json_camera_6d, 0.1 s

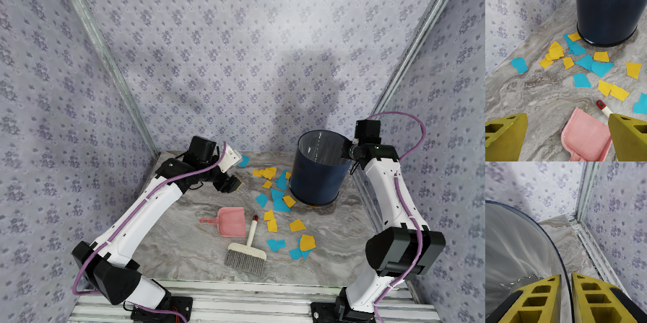R 437 -40 752, 38 -8 92, 90 26 -35, 7. L -40 47 684, 55 10 83, 59 65 -47, 69. Camera 831, -2 -68 -73
{"right": {"position": [0.437, -0.040, 0.752], "rotation": [0.210, -0.963, -0.168, 0.902, 0.257, -0.346], "gripper": 0.007}, "left": {"position": [-0.040, 0.047, 0.684], "rotation": [0.590, -0.752, -0.293, 0.594, 0.650, -0.473], "gripper": 0.069}}

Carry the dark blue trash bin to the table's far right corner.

{"right": {"position": [0.457, -0.079, 0.748], "rotation": [0.216, -0.930, -0.297, 0.884, 0.315, -0.345], "gripper": 0.000}, "left": {"position": [-0.065, 0.099, 0.706], "rotation": [0.711, -0.669, -0.216, 0.482, 0.687, -0.544], "gripper": 0.071}}
